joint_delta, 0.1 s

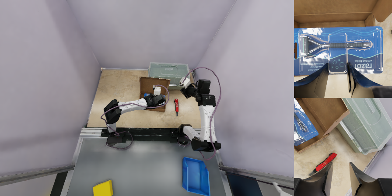R joints -7 56 74 -56 -28 -50, 266 -269 311, 71 40 -58, 67 -63 38, 36. L joints -65 105 81 -32 -37 -44, 257 -58 140, 72 -13 -68, -16 -99 2, 39. Camera -160 20 978, 47 -1 -88, 0 -100 2

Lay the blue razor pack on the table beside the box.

R500500500500500500501 L526390382505495520461
